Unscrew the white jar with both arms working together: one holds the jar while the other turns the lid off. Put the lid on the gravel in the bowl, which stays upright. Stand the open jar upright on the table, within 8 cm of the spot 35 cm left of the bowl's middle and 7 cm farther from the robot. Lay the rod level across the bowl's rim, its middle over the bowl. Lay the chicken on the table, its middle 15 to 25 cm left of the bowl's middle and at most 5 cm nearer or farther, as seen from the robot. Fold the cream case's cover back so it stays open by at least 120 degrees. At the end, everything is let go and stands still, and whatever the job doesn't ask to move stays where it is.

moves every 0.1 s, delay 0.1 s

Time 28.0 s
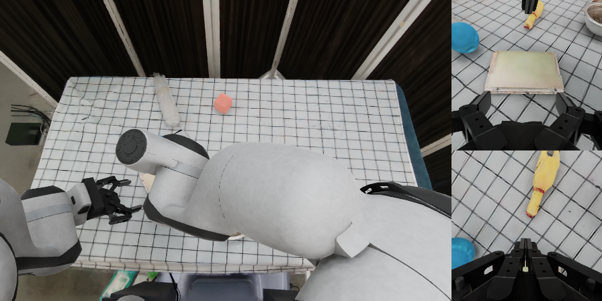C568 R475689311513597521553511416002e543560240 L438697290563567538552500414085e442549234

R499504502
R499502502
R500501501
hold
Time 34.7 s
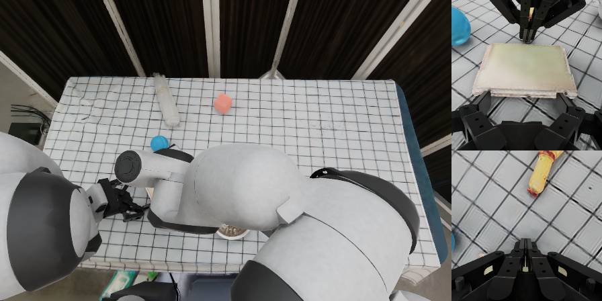C568 R468706308513596523555513418002e535569247 L443708293563567540554500416085e449558248

R485501491 L502500500
R486502493 L502500500
R487502493 L502500500
R487502493 L502500500
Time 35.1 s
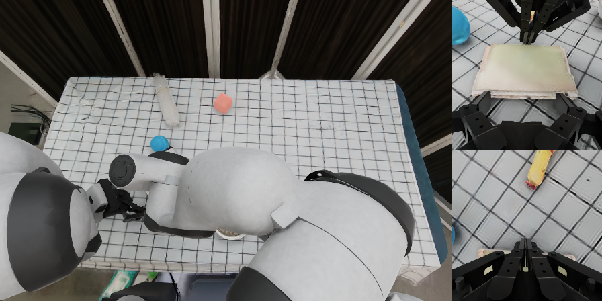C568 R466705307513596524555513417002e534569246 L443708293563567540554500416085e449558248

R487500493 L502500500
R487499493 L502500501
R487496493 L502500501
R487493493 L502500500
R486488493 L502500500
R485485492 L502500500
R485486492 L502500500
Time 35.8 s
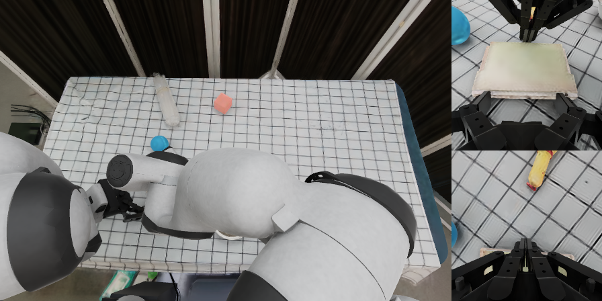C568 R466703307514596524555513417002e534569245 L443708293563567540554500416085e449558248

R485487492 L502500500
R485488491497500502499 L502500500
R485489491497499502499 L503500500
R485490491497499502499 L503500500
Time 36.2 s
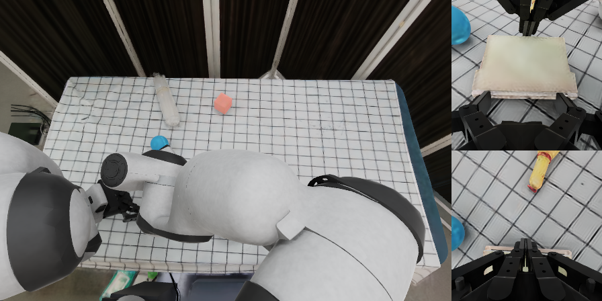C568 R466700306515596525554513417002e535567244 L443708293563567540554500416085e449558248

R484490491497498502499 L503500500
R485492491497498502499 L503500500
R486495491497498502499 L503500500
R486498492497498502499 L503500500
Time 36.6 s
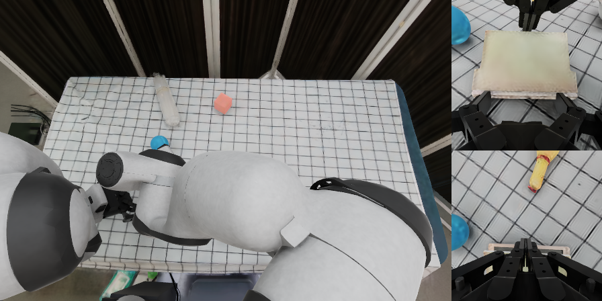C568 R465697306515596525553514417002e535566242 L443708293563567540554500416085e449558248

R487500492496498502499 L503500500
R487501492496498502499 L503500500
R487501493496498502499 L503500500
R488501493497498501499 L503500500
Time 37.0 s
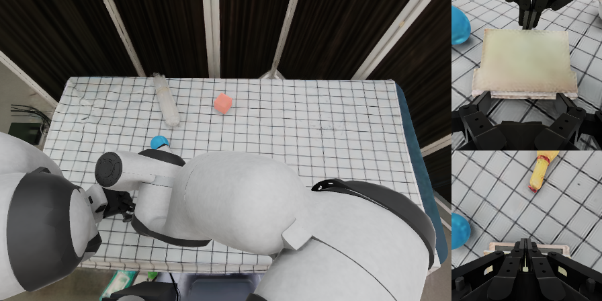C568 R465696306515596525554514417002e535565242 L443708293563567540554500416085e449558248

R488502493497498501499 L503500500
R488503493497498501499 L503500500
R488503493497498501499 L503500500
R487498493493498508499 L503500500
R486493492489498514499 L503500500
R484489490486498520499 L503500500
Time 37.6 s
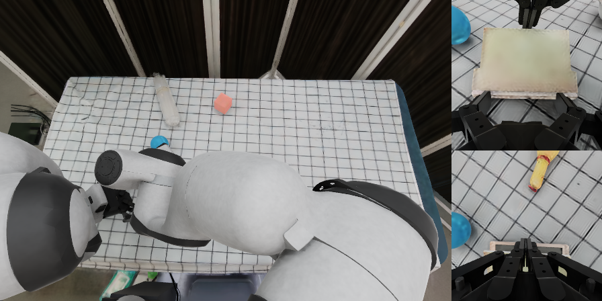C568 R464695306513596523553513416002e537565242 L443708293563567540554500416085e449558248

R482487489485498524499 L503500500
R480488488485498526499 L503500500
R478489487485498527499 L503500500
R476493485485498526499 L503500500
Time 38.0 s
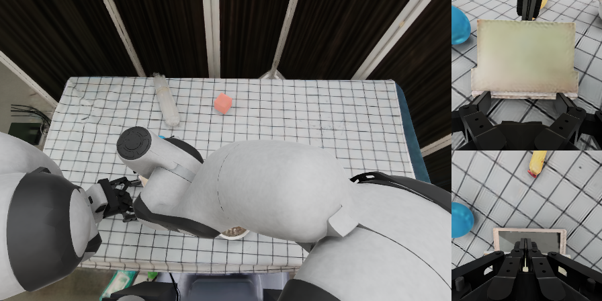C568 R461691304492599509551512414002e545563244 L443708293563567540554500416085e449558248

R476496484485498525499 L503500500
R475500485485498524499 L503500500
R474502487486498524499 L503500500
R473504488488499522499 L503500500
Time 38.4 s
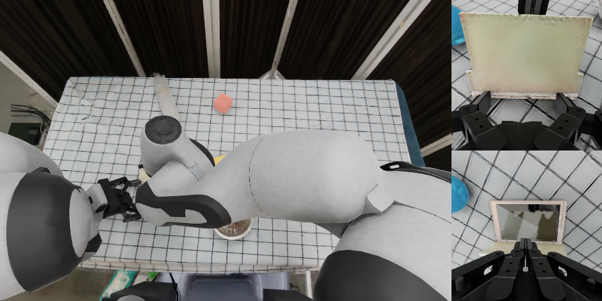C568 R455688299470595495548511413002e553564249 L443708293563567540554500416085e449558248

R472504488489499520499 L502500500
R472504489493499513499 L493490494
R473503489497499507499 L483479489
R476501492500499503499 L479474489
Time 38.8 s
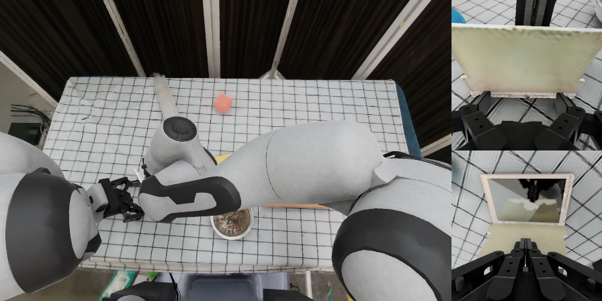C568 R449689295457589487547510412002e558569255 L443707292564567538552499414085e449557247

R476501493503499498499 L474465487502498500500
R476503495505501493499 L473460483503497499500
R480503499506501492499 L478463483503497498500
R482504500509501488499 L476463483503497497500
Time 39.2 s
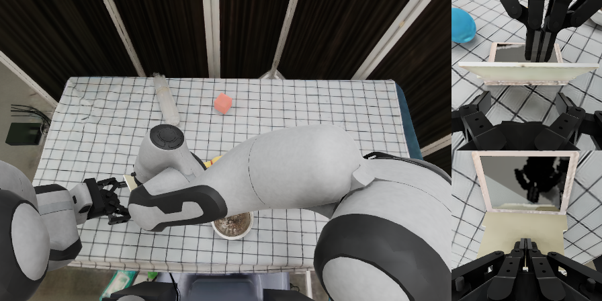C568 R443690290459590487549510413002e553570254 L435700289563569535550499414085e443552239

R484504501511501485499 L473465483503497496500
R488504502511501485499 L473470484503497496500
R489503503510501485499 L466476486505498494500
R492504504510501486499 L462481486506499493500
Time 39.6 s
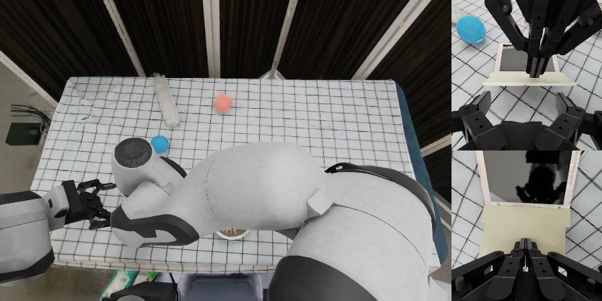C568 R438692287471596495551511415002e541568248 L427692285563569536550499413085e436547228

R494505506510501486499 L458485487506500491500
R505495513506501485499 L453489489506502491500
R515485519503501484499 L449494489505504492500
R524475526501501484499 L447499488504505492500
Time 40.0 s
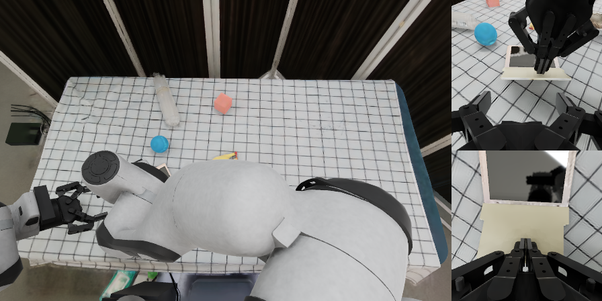C568 R437693286484599502553510416002e534566243 L416687283568562539551499414085e431548229

R532473531500502486540 L447502488504506492500
R537477530500502488540 L448503488504506492500
R540481528499502490540 L448503488505506492500e463540545
R543490526498502494540 L450503488505506492500
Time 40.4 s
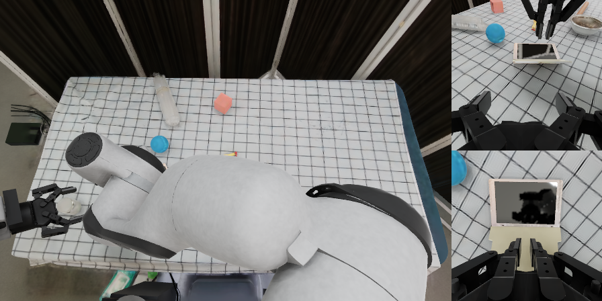C568 R446685293498600503551503414018e536564240 L401686280573556539548498412085e426555242

R545496525498503497540 L450501489505506491500
R547501523498503499540 L451500489506506491500
R540502515498502500533 L461500491505505493500
R539502514498502501524 L463504490505505493500
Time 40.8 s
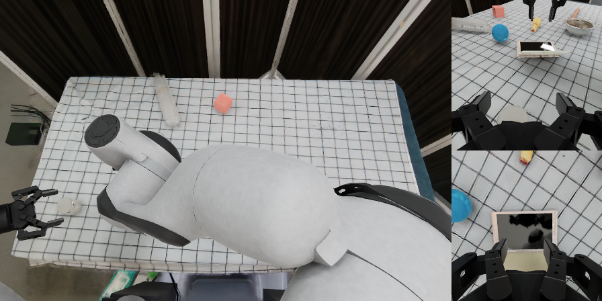C568 R458684300503600502547501412053e540561240 L387685278578550537544497410085e416564250

R539501514499502501515 L463507490506505492500
R543501517499503502506 L460509489507506491500
R536501515499502502500 L465508489506505492500e458537505
R538501516499502502500 L470516488506505492500e458539504
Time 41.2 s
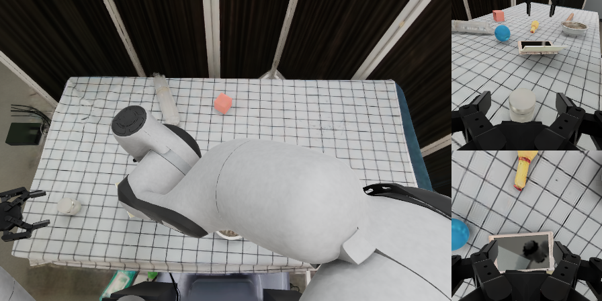C568 R469684305503600501544500410072e544559239 L377687277582545535541497409085e407573253

R539501516500503502500 L476521488507505492500
R543502518500503502500 L478526489507505491500
R536501514500502502500 L482522489507504492500
R537501515499502502500 L487515491506503494500
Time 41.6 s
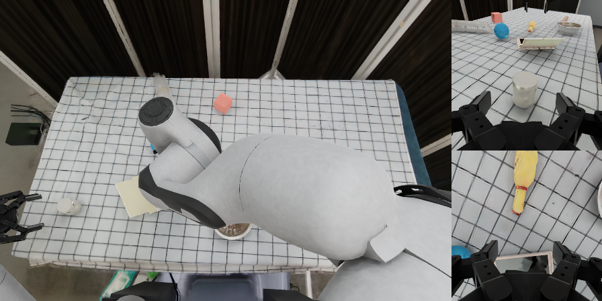C568 R480685310503600501540500408072e548558239 L371693276585540533538497407085e398582254

R538501516499503503500 L491506492505502496500
R541502517500503503500 L493499495505501497500
R535502515500502502500 L494495496506501498500
R532502513500502502500 L495494495506500498500
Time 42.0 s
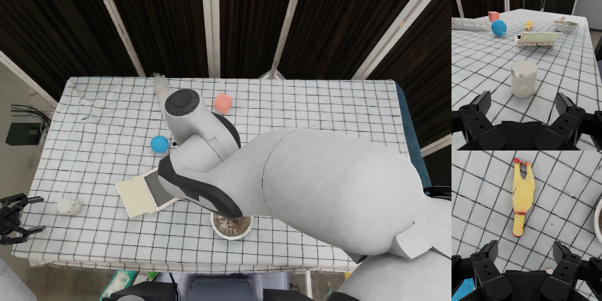C568 R491686315502600500536500407072e551557239 L369697275587538532536496407085e394587255

R527501511 L496494494505500497500
R523500510500501502500 L496496494504500498500
R521500509 L496499495503500499500
R518500508 L498500497
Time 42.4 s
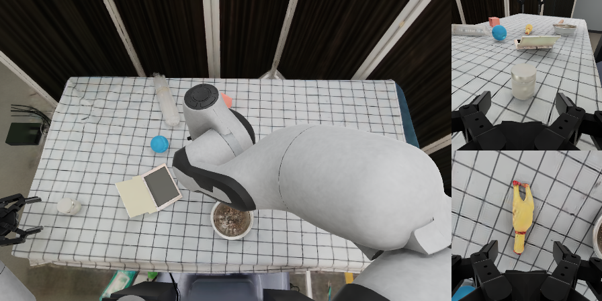C568 R499686318502600500533499406072e554556239 L369696274588535533536499407085e393588254

R515501506500500502500
R513501505
R512501505
R512501505500500502500
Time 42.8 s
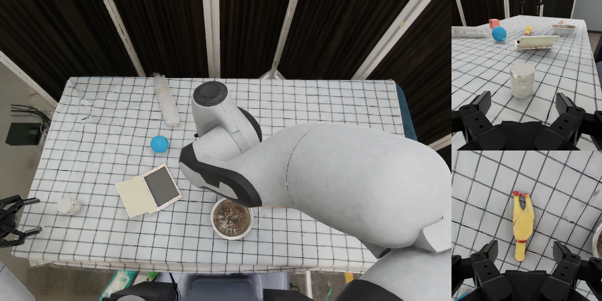C568 R503686320502600500532499405072e555556239 L368696273588534534535500407085e392589254

R512501506
R511500505
R508500504
R505500502
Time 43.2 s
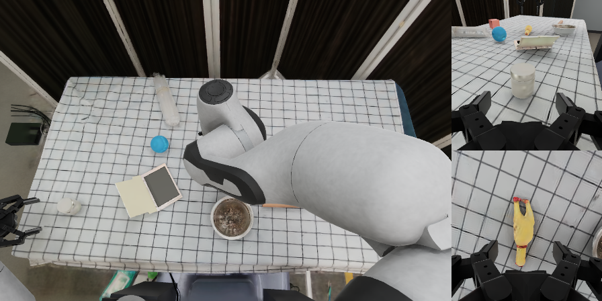C568 R506686321502600500531499405072e556556239 L368696274588534533535501406085e392589254

R504500501
R503500501
R503500501
R504500501
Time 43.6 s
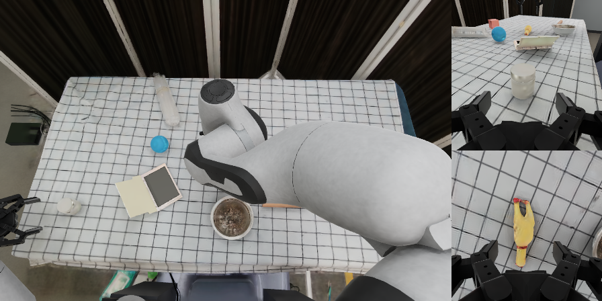C568 R506686321501600500531500405072e556556239 L368696274588534533535501406085e392589254

R503500501
hold
hold
hold
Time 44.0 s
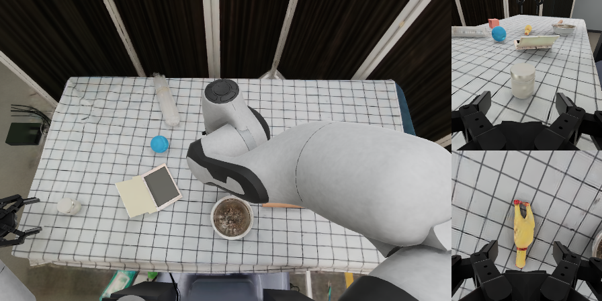C568 R507686322500600500532500405072e557556239 L368696274588534533535500406085e392589254

hold
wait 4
R498515501500502500500 L510510506
R497528501500504500500 L518518511
R497532502500505500500 L520520512
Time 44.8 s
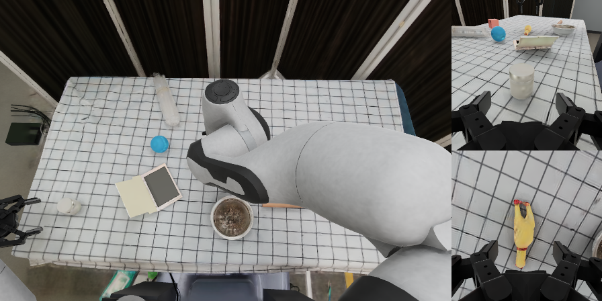C568 R507687321500600500532500405072e556556239 L369696273588534533535500406085e393589255

R497537503499504499500 L523520515
R497536504500503499500 L521518515
R497532506500503499500 L519515514
R497524507501502498500 L512511511502498501500
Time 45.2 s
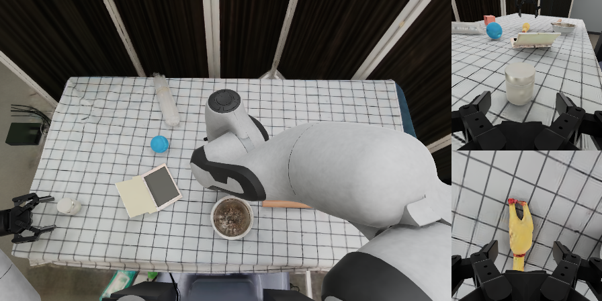C568 R507695320498600499530500404072e556559243 L376701276589534531533498406085e396589257

R497520507501502498500 L510509510502497501500
R497518508501502498500 L508508510503497501500
R496517509501502498500 L508508510503497501500
R497517509501502498500 L508507510503498501500
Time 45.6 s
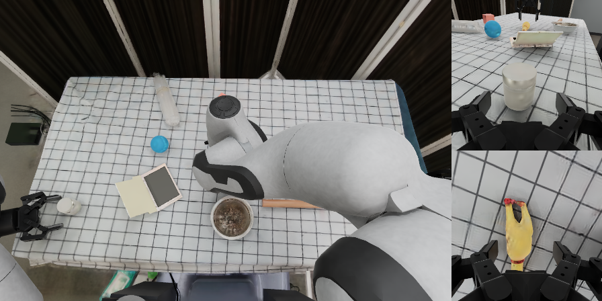C568 R507700320498600499529499404072e555561246 L380702277589534531534497406085e397589259

R497517509501502498500 L508507510503498502500
R497518509 L508507511503498502500
R497518509 L509506511503498502500
R496515509 L506505510503497501500
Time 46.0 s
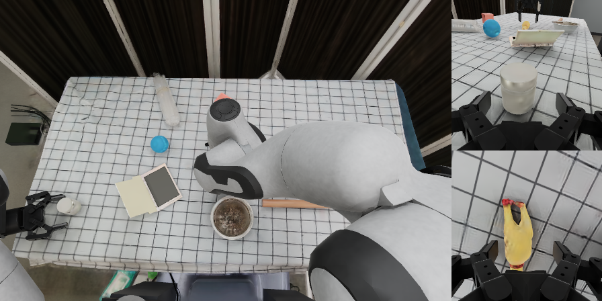C568 R507703320498600499529499404072e555562247 L383704278589534530533497406085e398589260

R496512509 L504503509503497501500
R496509510 L501502508503497501500
R496507510502501498500 L499502508503497502500
R497507510502501498500 L499502508503498502500
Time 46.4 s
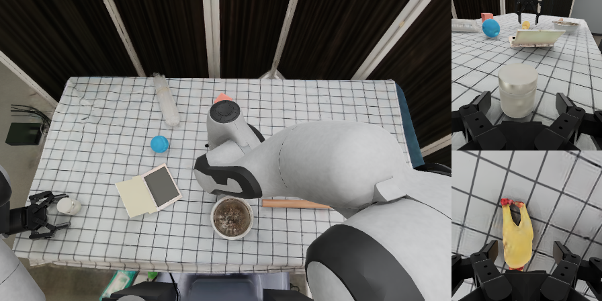C568 R507704320498600499529499404072e554564248 L384704278589534531533497406085e399589260

R497507507 L499502508503498502500
R498506505 L500501506503498501500
R499504503 L500499504
L500498502
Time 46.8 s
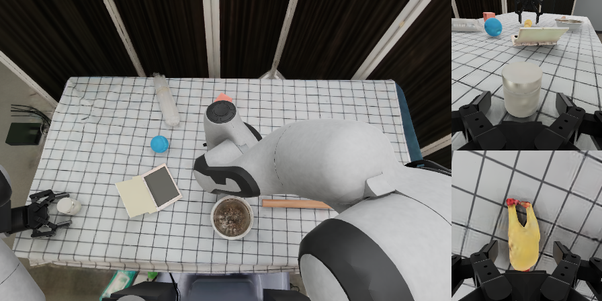C568 R506706322500600500528500404072e554565250 L384705280588534532535499406085e399589260

L499498501
R500498499 L498498500
R500498499
R500498498
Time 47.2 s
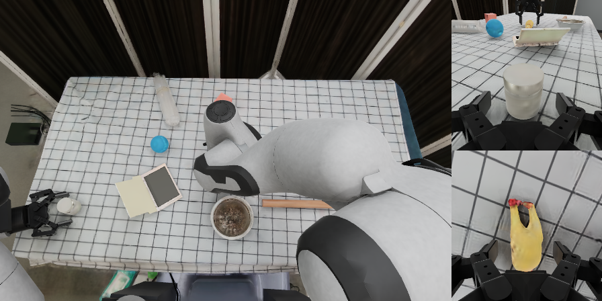C568 R506707322500600500528500404072e553566251 L384705280588534533535500406085e399589260

R501498498
R501498498
R501498499
R501498499
